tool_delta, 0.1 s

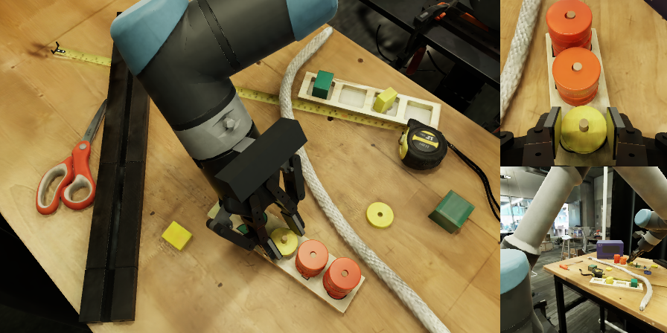R 33 493 158, 44 79 -43, -70 0 -71, 33. Camera 538, -1 89 46, 100 1 0

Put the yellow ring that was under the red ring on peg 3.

R499499503500500500487
